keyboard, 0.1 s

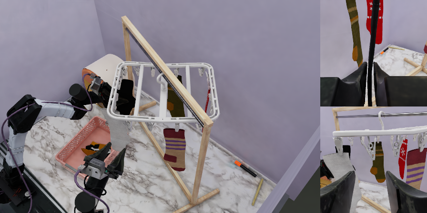R -141 900 586, 37 -43 83, 91 0 -41, 49. L -146 1067 950, 94 -32 -11, -12 -2 -99, 12. Camera 1371, 0 76 65, 100 0 0

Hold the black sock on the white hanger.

L> f1 x12
